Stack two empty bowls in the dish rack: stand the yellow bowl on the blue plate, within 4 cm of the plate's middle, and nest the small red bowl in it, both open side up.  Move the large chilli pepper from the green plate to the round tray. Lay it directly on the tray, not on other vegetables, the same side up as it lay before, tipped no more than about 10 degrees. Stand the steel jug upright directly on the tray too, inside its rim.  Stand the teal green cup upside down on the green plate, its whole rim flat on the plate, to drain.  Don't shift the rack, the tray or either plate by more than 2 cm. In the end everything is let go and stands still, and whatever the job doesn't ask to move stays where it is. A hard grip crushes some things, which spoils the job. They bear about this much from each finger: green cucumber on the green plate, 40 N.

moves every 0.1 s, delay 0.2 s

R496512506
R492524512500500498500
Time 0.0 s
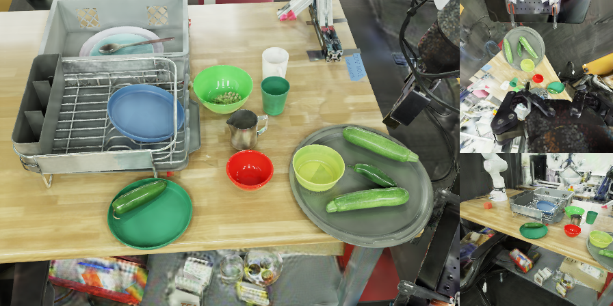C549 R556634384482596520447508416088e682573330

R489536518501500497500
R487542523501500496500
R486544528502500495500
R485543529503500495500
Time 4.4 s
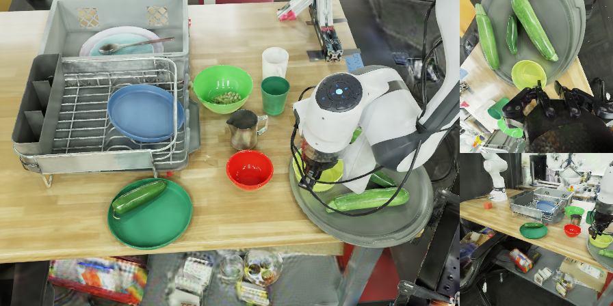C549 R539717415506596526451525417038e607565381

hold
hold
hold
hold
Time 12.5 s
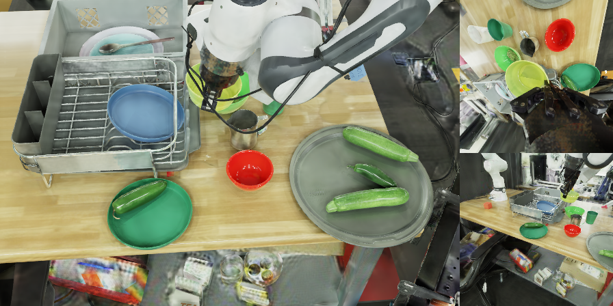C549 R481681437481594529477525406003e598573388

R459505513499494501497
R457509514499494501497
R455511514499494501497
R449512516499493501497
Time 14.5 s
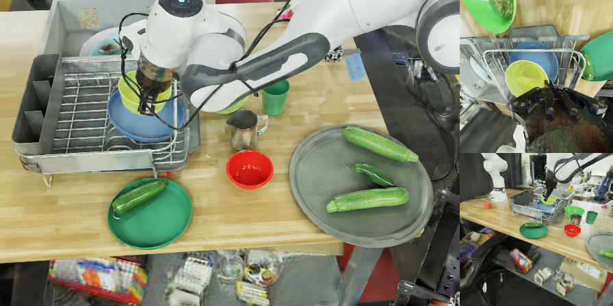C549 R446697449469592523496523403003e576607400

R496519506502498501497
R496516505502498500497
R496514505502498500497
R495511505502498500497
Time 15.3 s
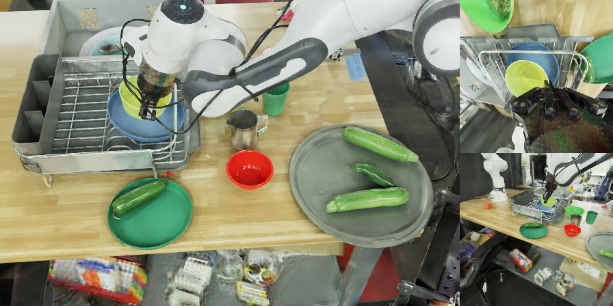C549 R446700450468592523497523403003e576609400

R497507503
R498503501
hold
R500498501
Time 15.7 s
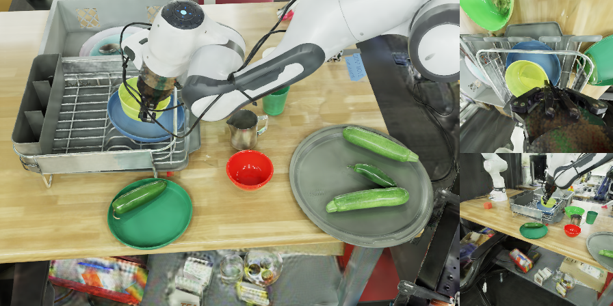C549 R445703451468592524498524403003e575610400

R501498501
hold
hold
hold
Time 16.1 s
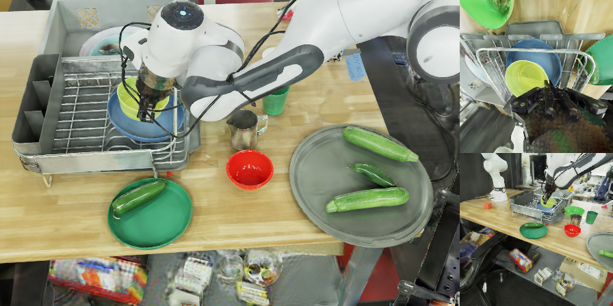C549 R444702451467591524498525403003e575611400

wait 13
R499505502501501499497
R497510503
R495514504
R493514502
R492514501
R490513501
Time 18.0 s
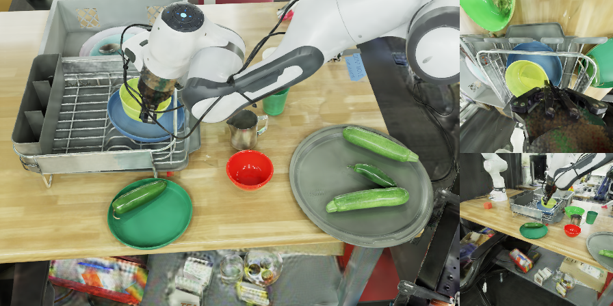C549 R446706451469592524499525403003e574612400

R490512502502501500497
R490511502
R490511502
R490511501
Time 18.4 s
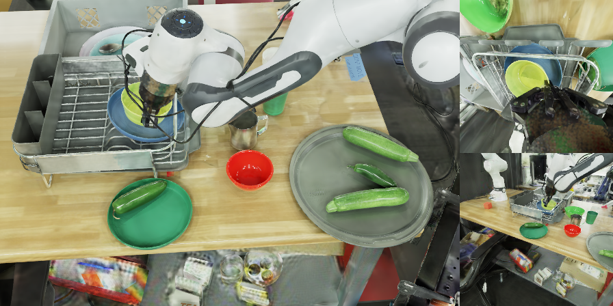C549 R446708452470592525499526403003e574613400

R490508501
R490506502
R489503502
R489502502
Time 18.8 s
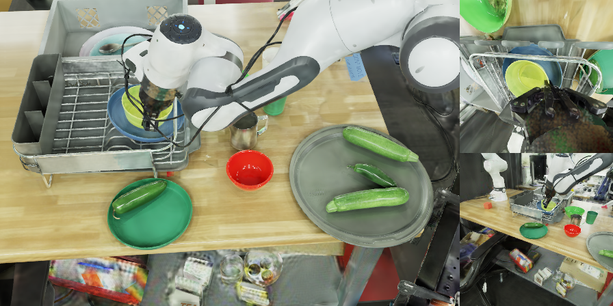C549 R446710451470592525500526403003e573615400

R490502501
R490503501
R491503501
R493502501
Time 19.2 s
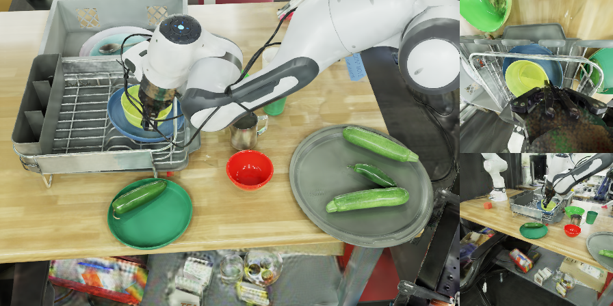C549 R445710452470592525499526404003e573616400

R497503501
R500503500
R501503500
R502503499
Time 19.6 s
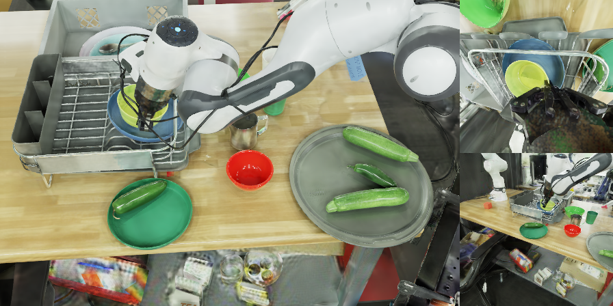C549 R443710452469591526498527404003e572618399

R503503499
R503503499
R503503499
R503502499499500500527
R503500499499500500527
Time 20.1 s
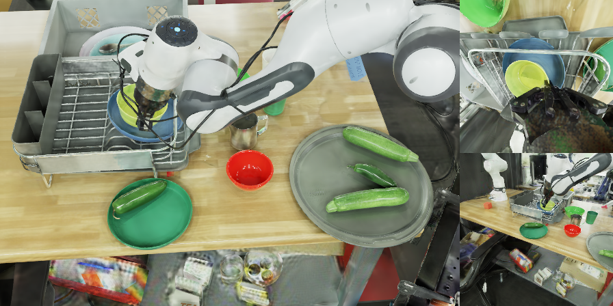C549 R443710452469591526498527404003e571618399

R503500499499500500526
R502496500500500500516
R503478498500500500506
R505463497
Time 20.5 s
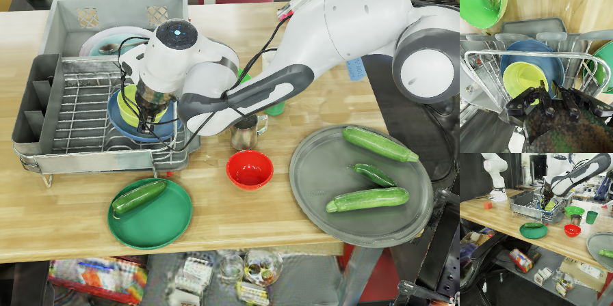C549 R443712452469592526498526404031e572618399

R508445484502495498500
R512432471503491495500
R515438457503489492500
R517448450504488491500
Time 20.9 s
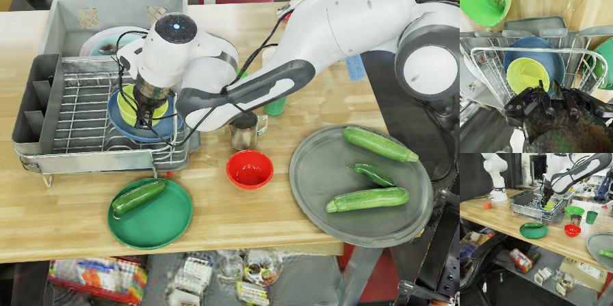C549 R442704450468591527499528404031e572614398

R518460448504488491500
R518475462503490494500
R517483463503490494512
R516488462503490494512
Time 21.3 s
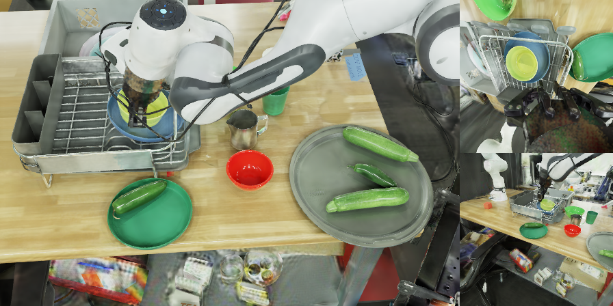C549 R442692436472592526510530405031e573604393

R514490455504489493511
R512489463503491494500
R510494463503490494512
R509500464503490494511
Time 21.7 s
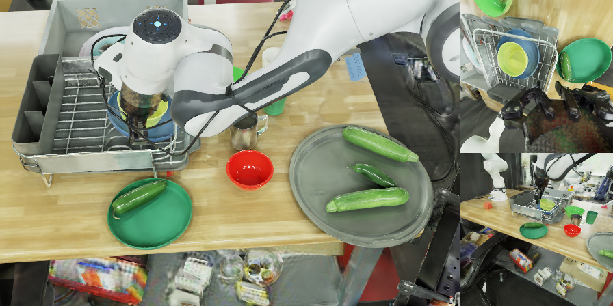C549 R442693426475593527519532407043e573601390

R508507461504489494510
R508504470503491495500
R505512474503490495504
R503521480503490495500
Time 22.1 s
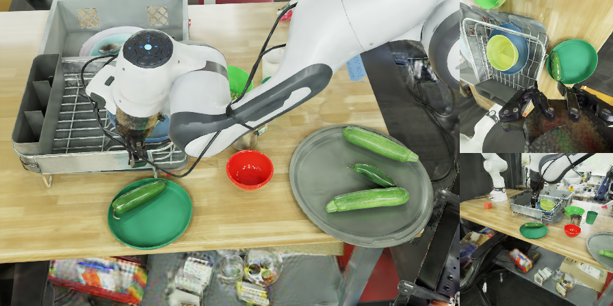C549 R443696415477594527528533410054e572601386

R501530482504489494500
R500524487503491496500
R496524492503491496500
R493521498503491497500
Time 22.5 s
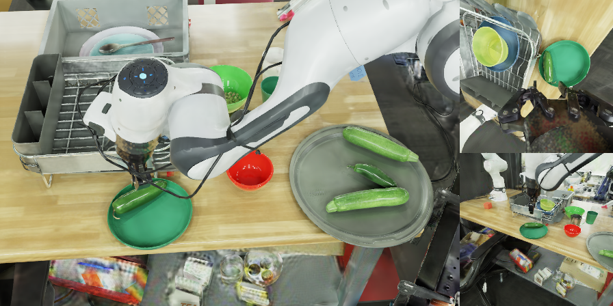C549 R444705409481594528536533413058e569603384

R492520501503491497500
R492519501503492498500
R492514501502493498500
R492509501502494499500
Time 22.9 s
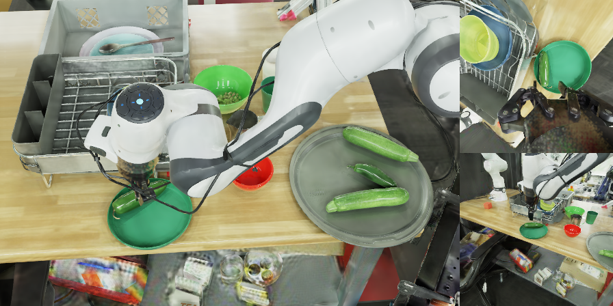C549 R443715408483594529543533416058e566609383

R492505502501495499500
R493503503501496500500
R493502503501496500500
R494501502501496500500
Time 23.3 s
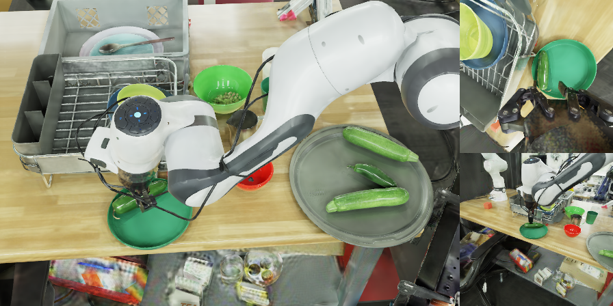C549 R442719408483594529546533418058e565613383

R494501502501496500500
R494501501501496500500
R494498501501496500500
R495496501501497500500
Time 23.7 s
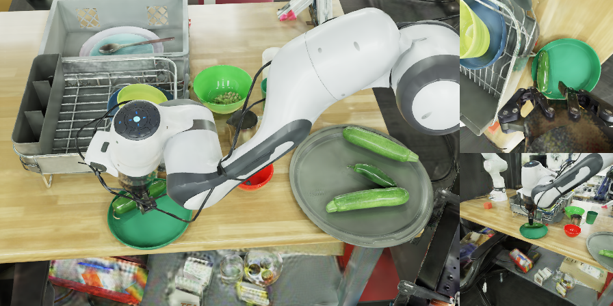C549 R442721409484594529547533418058e564616383

R495493501
R496492501
R497491501
R497492501
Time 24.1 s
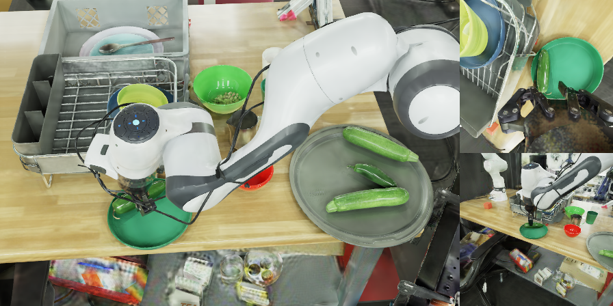C549 R442722409483594529547534419058e564617383

R498493500
R499495500
R501496499
R502498499
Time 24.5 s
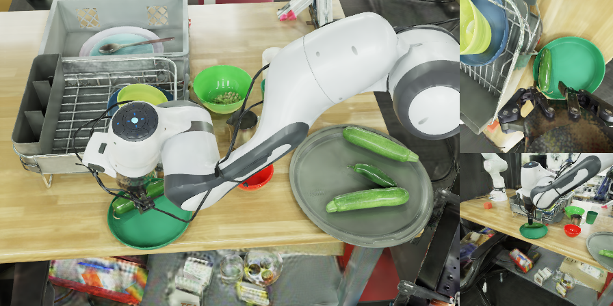C549 R440721409483594530549534420058e564617383

R502498499
R502498499
R502498499
R502498499
R502499499
R502499499
R502500499
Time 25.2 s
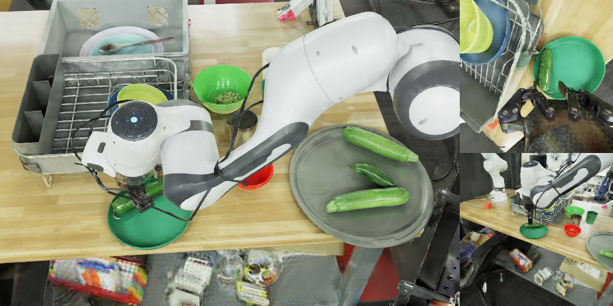C549 R440720409483594530549534420058e564617382

R502500499
R502501499
R502501499
R502501499
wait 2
